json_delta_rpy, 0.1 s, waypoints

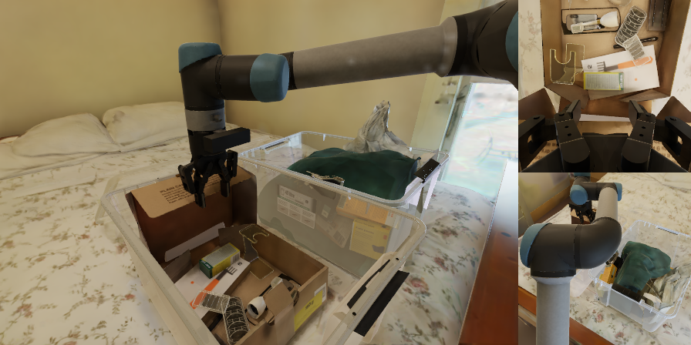R 624 515 175, 0 1 -100, -7 100 1, 56. Camera 190 766 453, 68 -61 -41, -67 -74 -2

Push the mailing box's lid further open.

{"arm": {"position": {"x": 19.4, "y": -0.9, "z": 2.2}, "rotation": {"roll": -0.6, "pitch": 0.1, "yaw": 0.1}}}
